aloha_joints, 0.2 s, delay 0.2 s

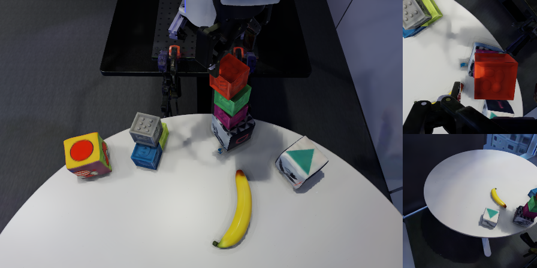R joints 6 -27 -2 -164 -1 137 -39, 344 28 259, 1 0 -100, -71 70 0, 88. Camera 673 -19 615, -45 -1 -89, -2 100 0
[0.106, -0.473, -0.034, -2.854, -0.016, 2.388, -0.686, 1.00]

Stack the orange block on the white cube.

[0.106, -0.381, -0.030, -2.877, -0.015, 2.494, -0.677, 1.00]
